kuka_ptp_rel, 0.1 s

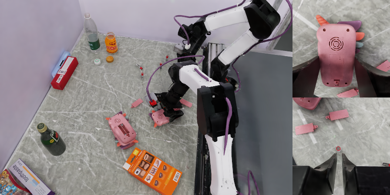R joints -28 68 29 -50 -57 -88, 191 -265 72, 40 74 -54, 88 -48 0, 12. L joints -66 133 106 -72 -29 -104, 219 -55 31, 39 32 -86, 60 -80 -2, 67. Camera 216 461 850, 10 -58 -81, -98 -19 1

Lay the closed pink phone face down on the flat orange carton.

R: GRIP(10.8)
L: PTP_REL {A1 1.72, A2 -7.00, A3 -9.23, A4 7.02, A5 0.80, A6 10.25}
L: GRIP(26.6)
